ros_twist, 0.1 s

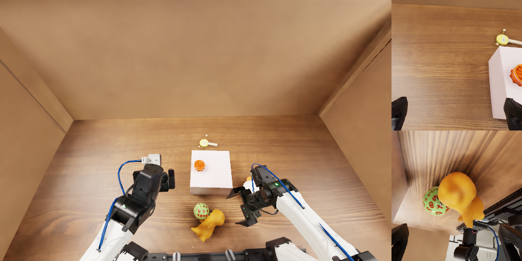R 158 -115 117, -3 60 -80, -95 -26 -16, 91. L 275 174 231, 79 -3 -61, -1 -100 3, 95. Camera -41 42 873, 62 -2 -78, -4 -100 0

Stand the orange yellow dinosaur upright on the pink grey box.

right_twist: {linear: {x: 0.003, y: 0.000, z: 0.001}, angular: {x: 0.05, y: -0.01, z: -0.04}}
right_gripper: {position: 0.092}
left_twist: {linear: {x: -0.010, y: 0.125, z: 0.015}, angular: {x: 0.05, y: -0.17, z: 0.19}}
left_gripper: {position: 0.095}
